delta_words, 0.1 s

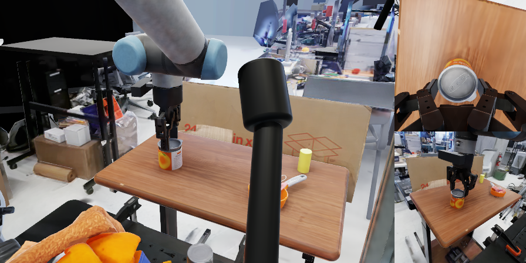R -74 369 754, 0 100 0, 24 0 97, 62. Camera 446, 0 42 91, 100 0 0

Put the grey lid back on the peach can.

R down 5 tipaway 0 close 12
